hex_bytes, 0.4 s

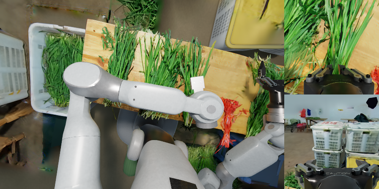R 527 517 44, 0 26 97, 100 -2 0, 101. L 245 634 -129, 23 97 -10, 96 -21 17, 16. Camera 723, -1 98 -18, 100 1 0

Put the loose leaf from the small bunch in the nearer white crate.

8008008008008008000007CA83C9068E78537DBD4F
